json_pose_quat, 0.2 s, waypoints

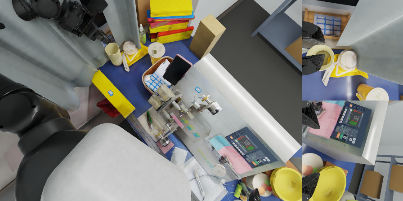R 378 -448 221, 76 30 -58, 39 -92 2, 92. L 321 542 204, 40 9 -91, -1 -99 -11, 23. Camera 174 23 857, 15 18 -97, 76 -65 0
{"right": {"position": [0.378, -0.448, 0.221], "rotation": [0.081, -0.870, -0.181, -0.451], "gripper": 0.092}, "left": {"position": [0.321, 0.542, 0.204], "rotation": [0.051, -0.978, 0.018, -0.203], "gripper": 0.023}}

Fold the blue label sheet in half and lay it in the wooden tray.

{"left": {"position": [0.311, 0.485, 0.204], "rotation": [0.053, -0.977, 0.025, -0.205], "gripper": 0.024}}
